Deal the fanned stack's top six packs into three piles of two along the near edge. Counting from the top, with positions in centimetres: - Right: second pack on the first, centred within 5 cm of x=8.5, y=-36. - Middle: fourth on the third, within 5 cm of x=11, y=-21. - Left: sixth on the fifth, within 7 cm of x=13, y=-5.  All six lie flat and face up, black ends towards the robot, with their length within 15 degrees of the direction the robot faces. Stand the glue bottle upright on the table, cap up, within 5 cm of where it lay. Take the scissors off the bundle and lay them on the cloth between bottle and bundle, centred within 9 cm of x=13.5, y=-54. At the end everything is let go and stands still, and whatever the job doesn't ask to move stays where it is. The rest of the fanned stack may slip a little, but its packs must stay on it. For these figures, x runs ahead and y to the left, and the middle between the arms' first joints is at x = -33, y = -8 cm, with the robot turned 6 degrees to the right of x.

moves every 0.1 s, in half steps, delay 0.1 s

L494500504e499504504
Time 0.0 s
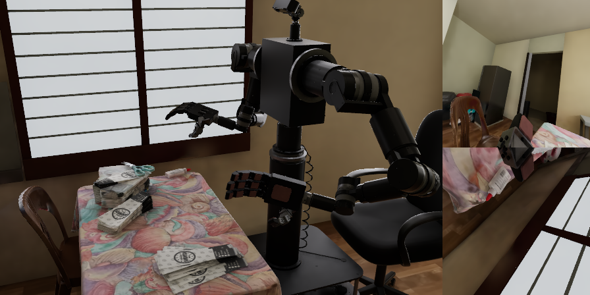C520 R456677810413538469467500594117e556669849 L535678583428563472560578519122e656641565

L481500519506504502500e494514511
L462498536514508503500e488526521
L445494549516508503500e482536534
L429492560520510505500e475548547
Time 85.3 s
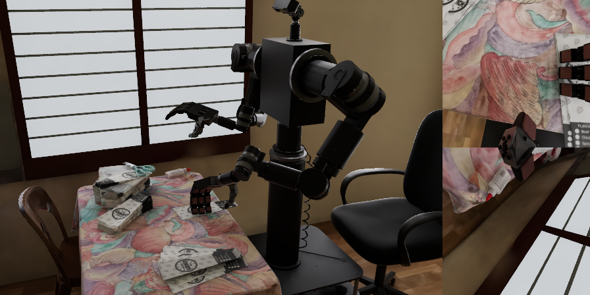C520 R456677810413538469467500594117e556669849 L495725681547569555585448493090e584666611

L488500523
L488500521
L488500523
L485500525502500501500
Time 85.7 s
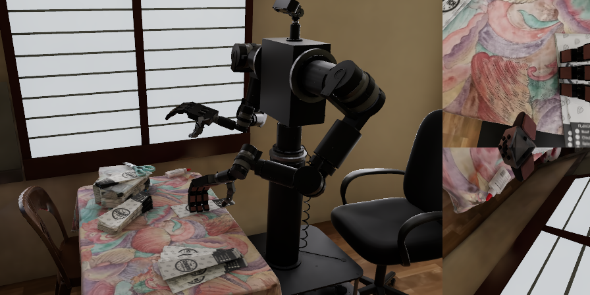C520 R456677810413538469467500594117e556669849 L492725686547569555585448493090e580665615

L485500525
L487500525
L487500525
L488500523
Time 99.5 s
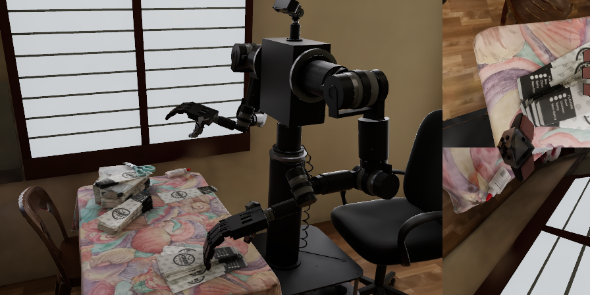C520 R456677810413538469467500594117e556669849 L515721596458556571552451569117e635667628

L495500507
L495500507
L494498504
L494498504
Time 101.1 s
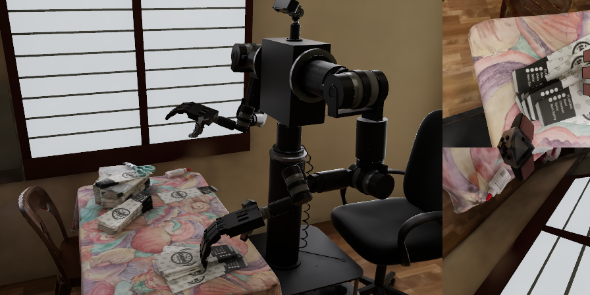C520 R456677810413538469467500594117e556669849 L512721600458556571552451569117e632667632

hold
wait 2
L492500510
L485500518
L482500521
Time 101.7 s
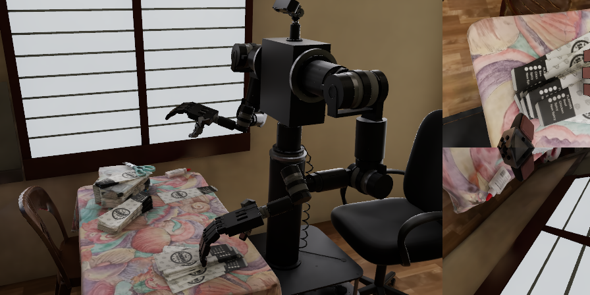C520 R456677810413538469467500594117e556669849 L511721601458556571552451570117e631667633

L481500523
L483500524
L484500522
L481500523
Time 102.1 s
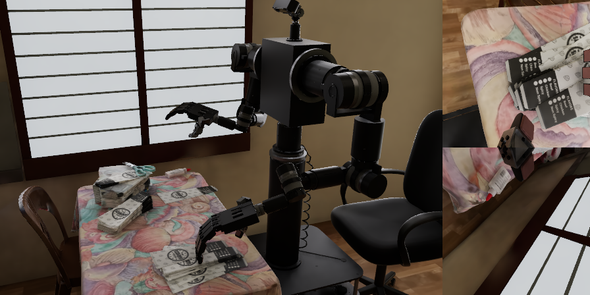C520 R456677810413538469467500594117e556669849 L507721606458556571552451570117e627667638

L481500523
L484498522
L484498522
L482500521
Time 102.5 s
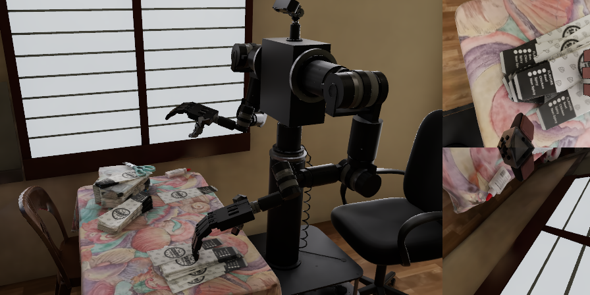C520 R456677810413538469467500594117e556669849 L504721610458556571552451570117e624667642

L482500521
L485500520
L487500519
L488500515
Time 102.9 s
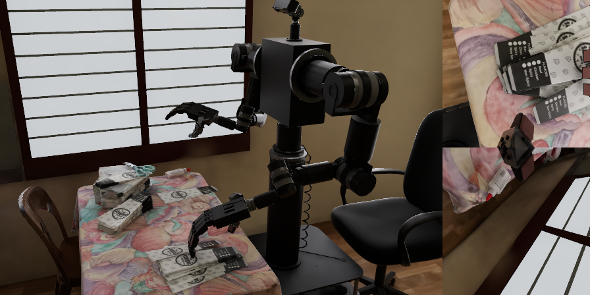C520 R456677810413538469467500594117e556669849 L500721614458556571552451570117e621666646

L489500513
L493488508
L497476503
L500472500
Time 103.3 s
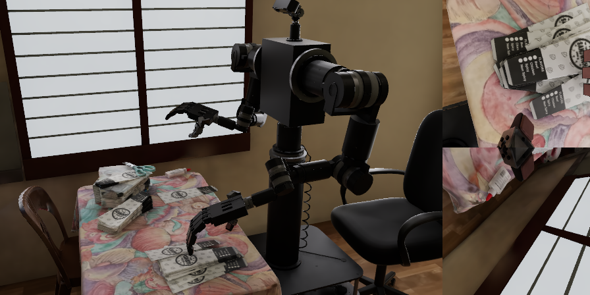C520 R456677810413538469467500594117e556669849 L499719617458556572552451569117e619665648

L500472500
L499472502
L497482501
L498494499
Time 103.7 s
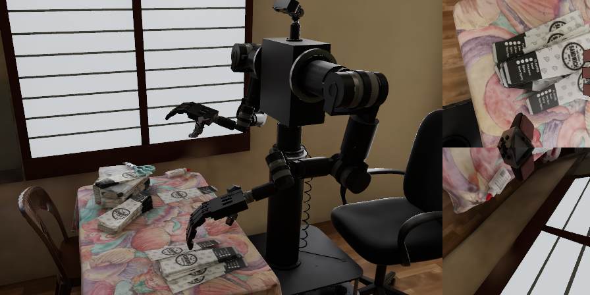C520 R456677810413538469467500594117e556669849 L498714617458556572552451569117e618664651

hold
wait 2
L492502493498502499500e488502492
L468510470495506496500e459510467
L436514440492508493500e423516435
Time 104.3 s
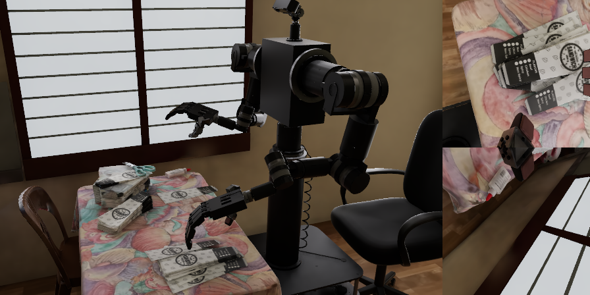C520 R456677810413538469467500594117e556669849 L496715614460557572553451569117e612665646

L412508410491508490500e393512412
L401494388491508490500e375500397
L404476380493506491500e377484398
L413464385494504492500e385472403
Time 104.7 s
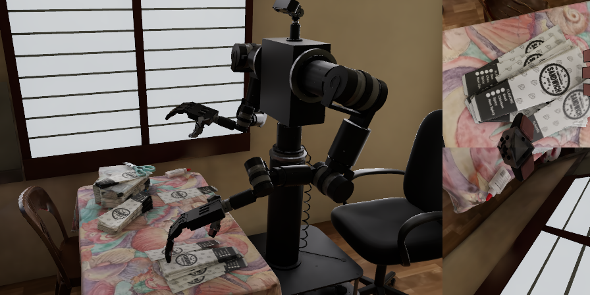C520 R456677810413538469467500594117e556669849 L479716596468564570553451569117e594666631

L433460407496502494500e414470426
L459470441e446478454
L484486478e482492485
L498496495
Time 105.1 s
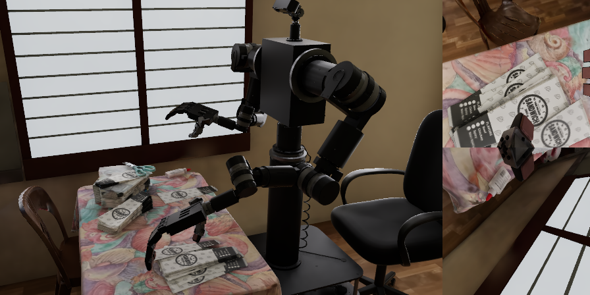C520 R456677810413538469467500594117e556669849 L467709579472567569553450569117e577661617

hold
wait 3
L500512500
L500524500
L499528502
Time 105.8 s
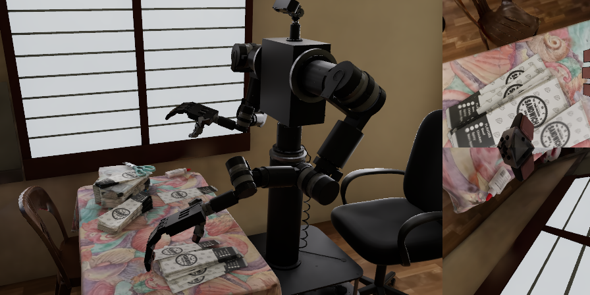C520 R456677810413538469467500594117e556669849 L467712579472567569553451569117e577661617

L499528502
L502524501
L500520506
L497516509
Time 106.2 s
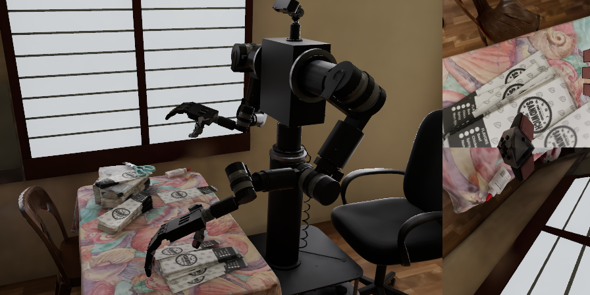C520 R456677810413538469467500594117e556669849 L467717580472567569552451569117e577661617

L493512519
L492508525
L491506526
L491506526
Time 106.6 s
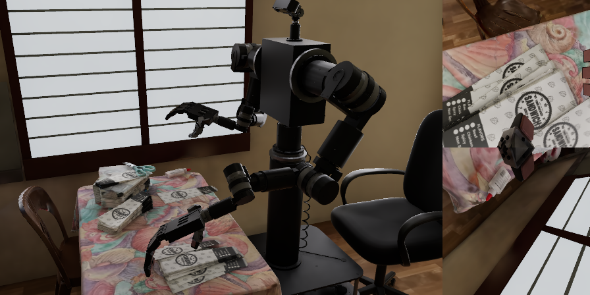C520 R456677810413538469467500594117e556669849 L465719584472567569552451569117e577661619

L492506523e504502506
L493506521e505502504
L494508523
L493508527
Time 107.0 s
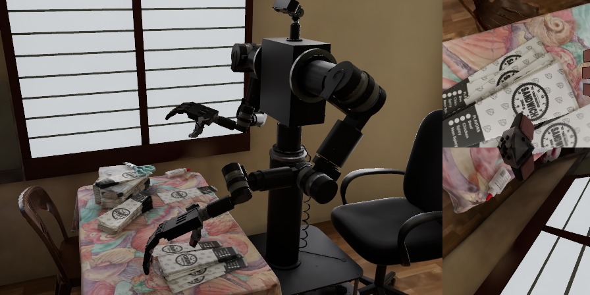C520 R456677810413538469467500594117e556669849 L464720589472567569552451569117e577661621

L491508526
L492506523
L492504523
L492506525
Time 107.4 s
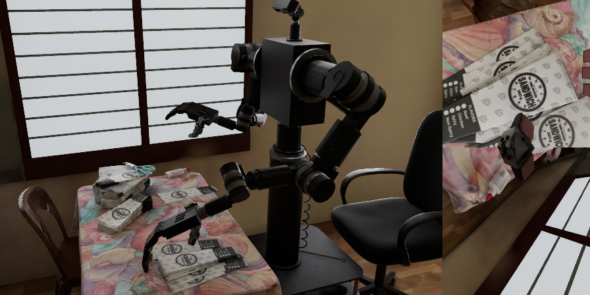C520 R456677810413538469467500594117e556669849 L462722594472567569552450569117e576661625

L491506526
L491506526
L493504519
L497490508
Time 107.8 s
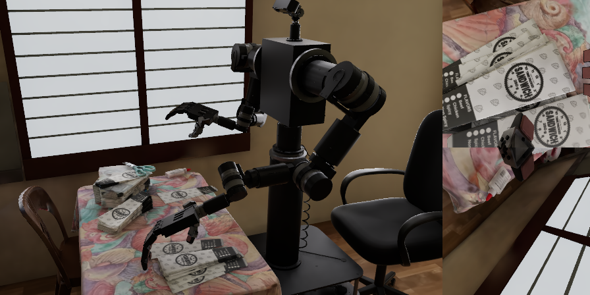C520 R456677810413538469467500594117e556669849 L461723599472567569552450569117e575660628

L500476500
L501472498
L501472498
L501484498
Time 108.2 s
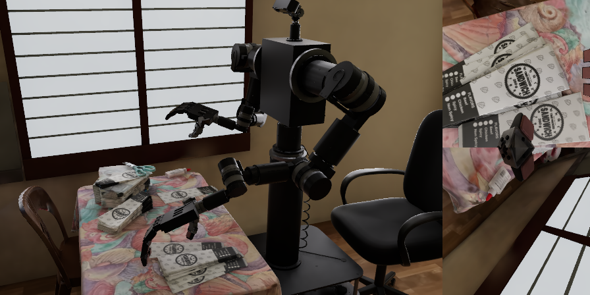C520 R456677810413538469467500594117e556669849 L460718599472567569552450569117e575660629

L500484500
L501476498
L499472497
L499472497
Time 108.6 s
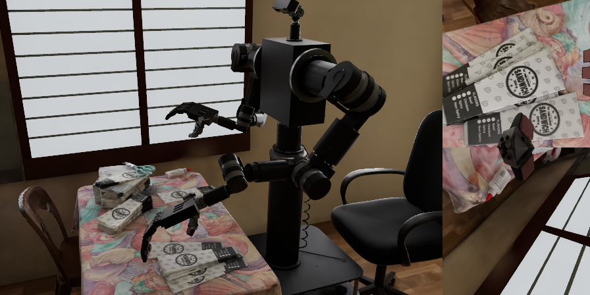C520 R456677810413538469467500594117e556669849 L461714598472567569552450569117e575660629

L500482500e506504489
L500494500e506506487
hold
hold
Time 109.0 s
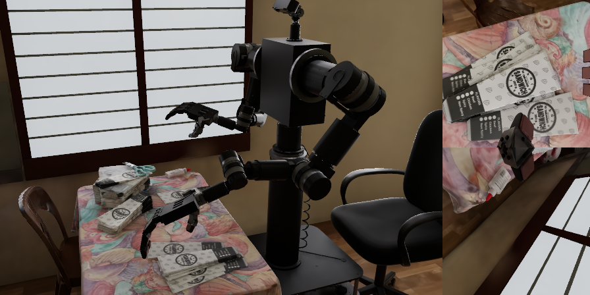C520 R456677810413538469467500594117e556669849 L461710598472567569552450569117e575660628

hold
hold
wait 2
L514508496502498501500e515506501
L549522487505494504500e551522501
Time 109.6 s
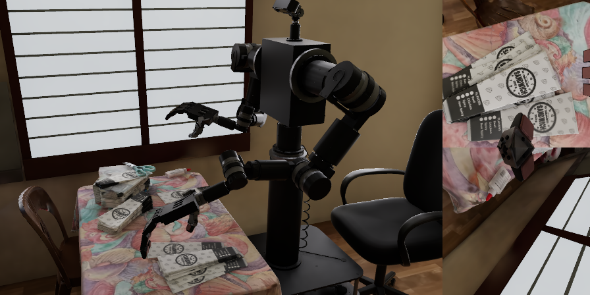C520 R456677810413538469467500594117e556669849 L461711598471566569552450569117e577661628

L595536476508492507500e598538498
L633540472510490508500e636542498
L655530473509488510500e659534498
L657514480506492508500e665518500
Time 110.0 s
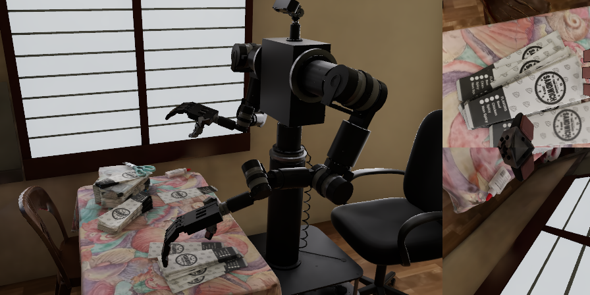C520 R456677810413538469467500594117e556669849 L487717593461559571551449570117e602667628

L646498489504496508500e654504500
L613488499502500505500e621492499
L571488503e577492499
L527496501e530496500
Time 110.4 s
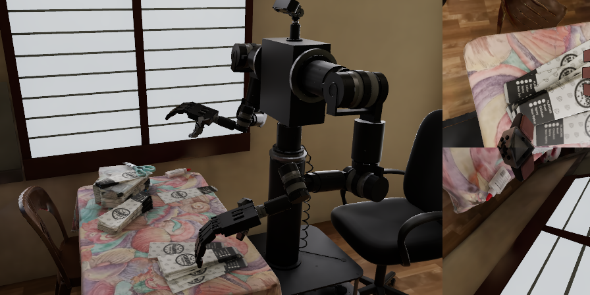C520 R456677810413538469467500594117e556669849 L510715592458556572552450569117e626668628

L504500499
hold
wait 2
L500510500
L499520502
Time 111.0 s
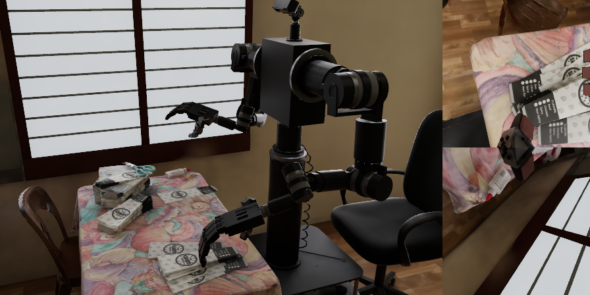C520 R456677810413538469467500594117e556669849 L511715592458556572552450569117e629668628

L501520503
L502518501
L500518500499500502500
L499512502
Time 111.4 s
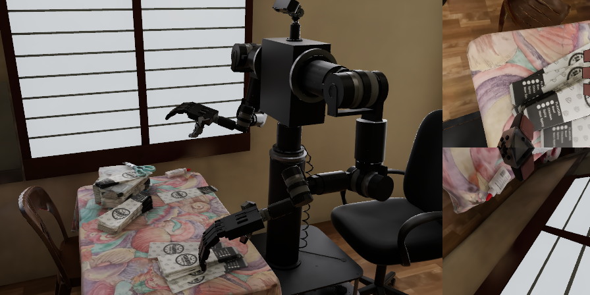C520 R456677810413538469467500594117e556669849 L511720592458556571553451569117e630668627

L499510504
L496508505
L495504507
L493500508
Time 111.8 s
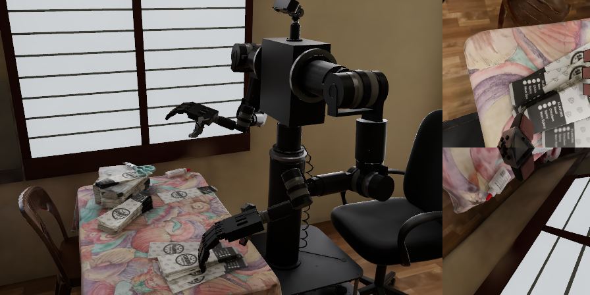C520 R456677810413538469467500594117e556669849 L510722593458556572552451569117e630668627

L493500508
L495500509
L495500507
L494500506
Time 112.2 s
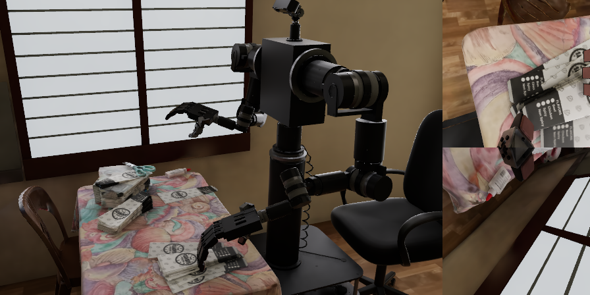C520 R456677810413538469467500594117e556669849 L509722594458556572553451569117e629668628

L494500504
L496498505
L496500505
L496500505
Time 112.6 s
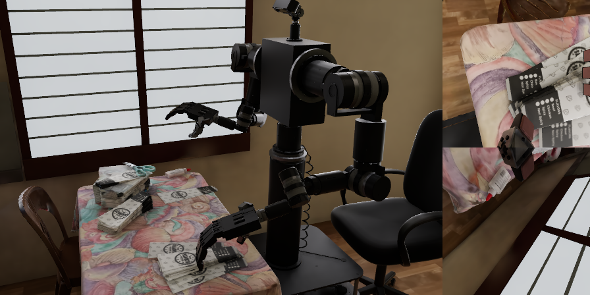C520 R456677810413538469467500594117e556669849 L508722595458556572553451569117e628668629

L497500503
L497500503
L496500505
L496500505
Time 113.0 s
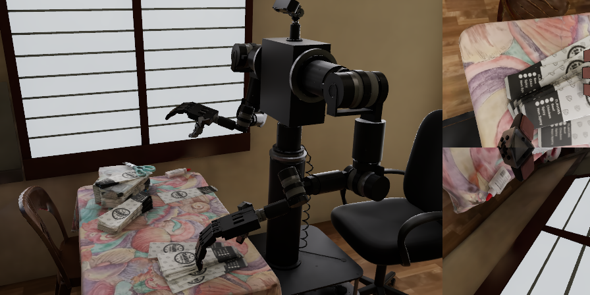C520 R456677810413538469467500594117e556669849 L508722596458556572552451569117e627668630

L499500504
L499500504
L496500505
L496500505
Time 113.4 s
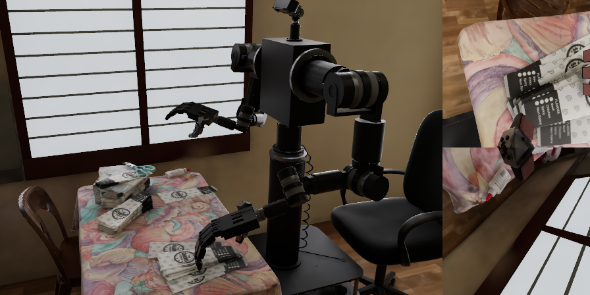C520 R456677810413538469467500594117e556669849 L507722597458556572552451569117e627668631

L497498503
hold
hold
hold
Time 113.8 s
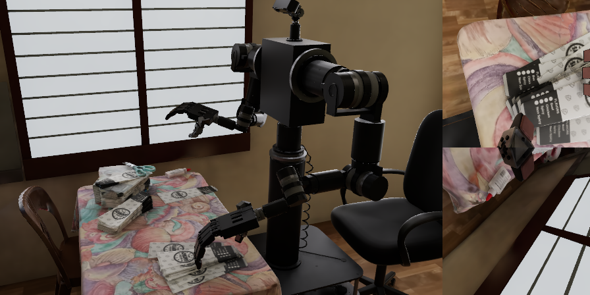C520 R456677810413538469467500594117e556669849 L507721597458556572553451569117e626668632

hold
L492500510
L485500518
L484500522
L485500518
L485500518
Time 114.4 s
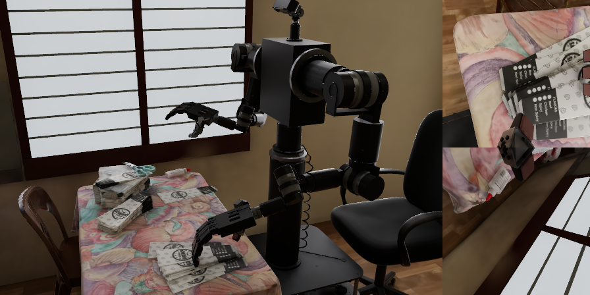C520 R456677810413538469467500594117e556669849 L504721601458556572552451569117e624668635

L484500522
L484500522
L485500520
L485500520
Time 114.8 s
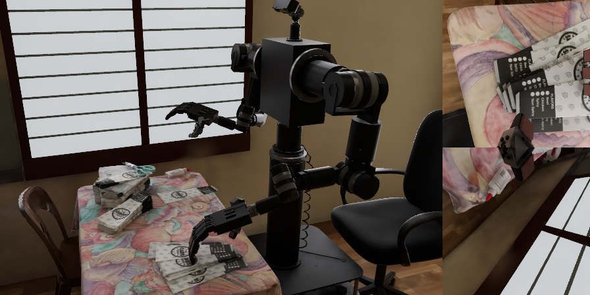C520 R456677810413538469467500594117e556669849 L501722605458556571552451569117e620668639

L485500518
L488500515
L492500512
L496488505
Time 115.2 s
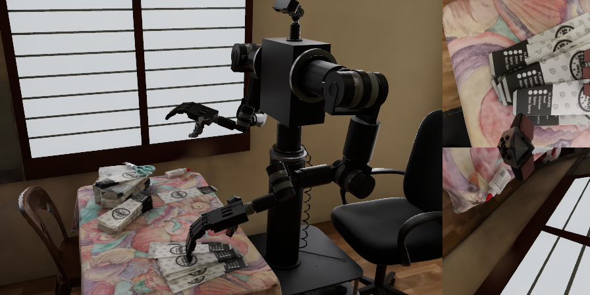C520 R456677810413538469467500594117e556669849 L498722608458556572552451569117e618667641

L497476501
L497472501
L499472502
L500472500
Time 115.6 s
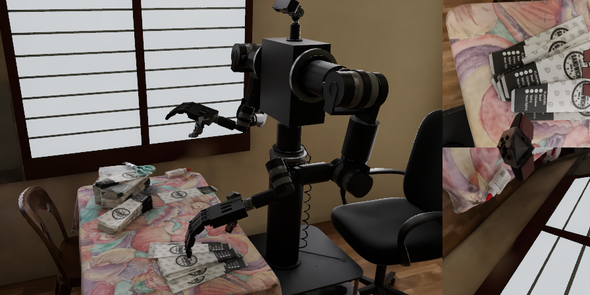C520 R456677810413538469467500594117e556669849 L498716609458556572553451569117e617667644

L498480499
L498492499
hold
hold
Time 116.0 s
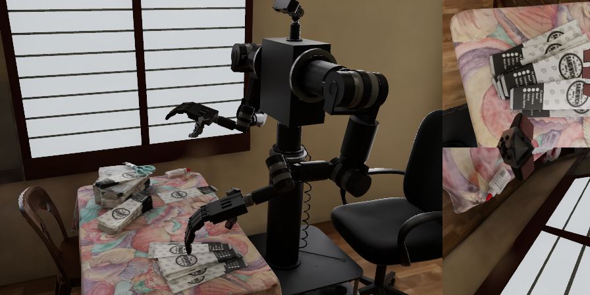C520 R456677810413538469467500594117e556669849 L498714609458556572553451569117e616666645

hold
L504506508488508498500
L507510515477516494500
L508510520475520493500
L507510522474520495500
L507510522474520495500
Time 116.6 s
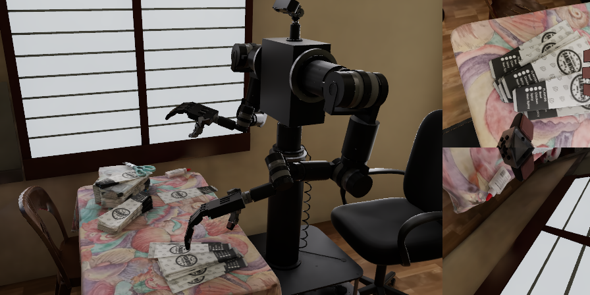C520 R456677810413538469467500594117e556669849 L499716612470570564561462570117e618667644

L505510521477520494500
L505508521477520494500e502496513
L505508521474520495500e499494521
L504514520482514496500
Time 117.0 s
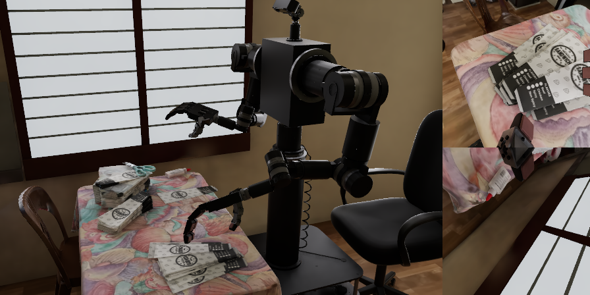C520 R456677810413538469467500594117e556669849 L500717617482583553570473566117e620667644

L501520515486510497500
L500524506492506497500
L501528503
L500526500
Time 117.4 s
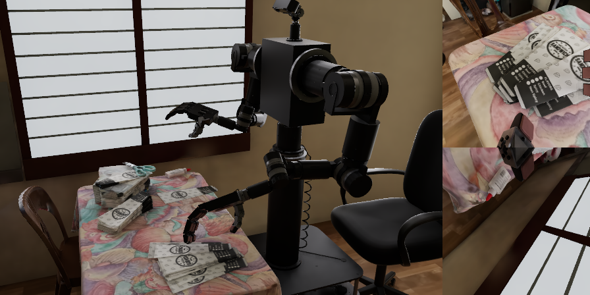C520 R456677810413538469467500594117e556669849 L500722619486586549572475565117e620666645

L502524501e499498508
L498514512e496494524
L498506525
L497502527
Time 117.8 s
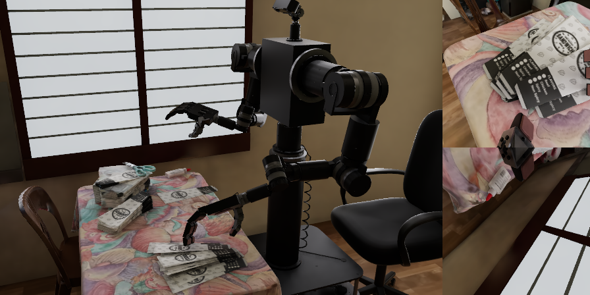C520 R456677810413538469467500594117e556669849 L500725620486586549572476565117e619666647

L501502528504500499500
L505502529507500498500
L504502518
L510502514507500498500
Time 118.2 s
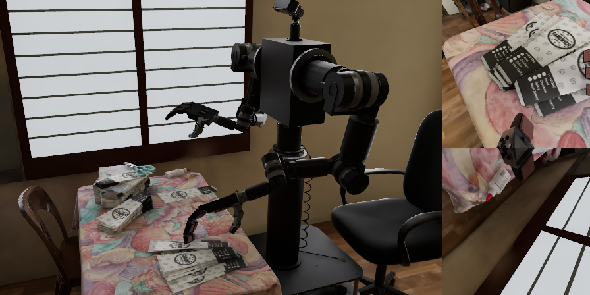C520 R456677810413538469467500594117e556669849 L500726626486585551572473564117e620665651

L517502519514500496500
L519502519514500496500e504496508
L516502516512500496500e504496508
L517502519507500498500
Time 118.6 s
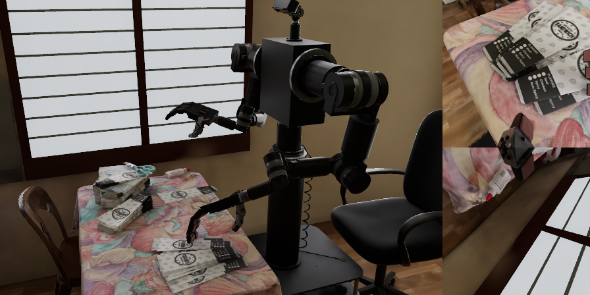C520 R456677810413538469467500594117e556669849 L503726629488580559571466561117e621664652

L519502519
L519502524
L519502524501502498500
L519502524
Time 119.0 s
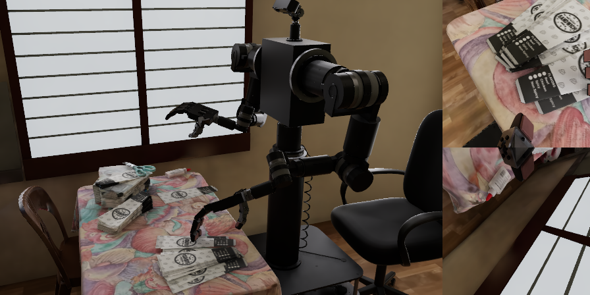C520 R456677810413538469467500594117e556669849 L507726634489579560572464560117e624663654

L518502521
L517502523502502501500e523496502
L519502524e523498500
L520504522500504500500
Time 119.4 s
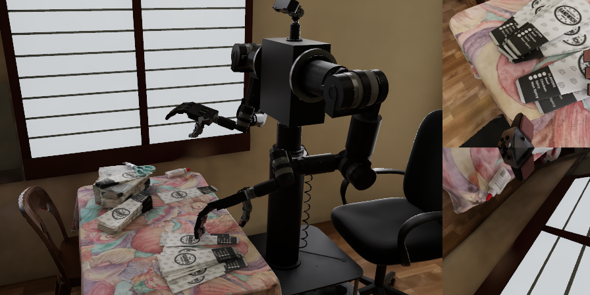C520 R456677810413538469467500594117e556669849 L511726639490579561572464559117e628662656

L518504521
L518502521
L520502522
L520502522501502498500
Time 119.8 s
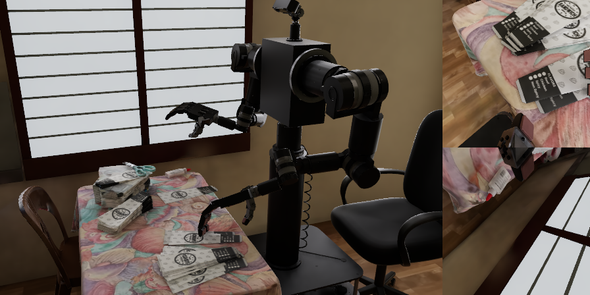C520 R456677810413538469467500594117e556669849 L515727643490579561573464558117e633660657

L519502524
L517502523500502500500
L517502523
L518502521
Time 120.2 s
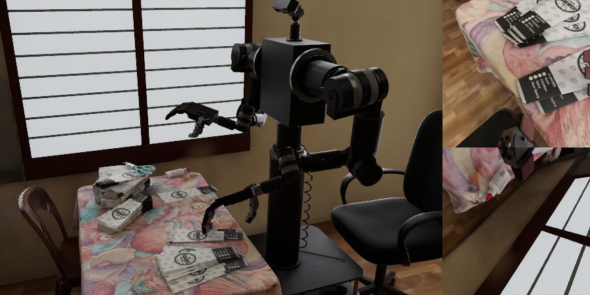C520 R456677810413538469467500594117e556669849 L518727648491579561574464557117e636659659

L517502519500502500500
L512502515
L506490506
L502476501
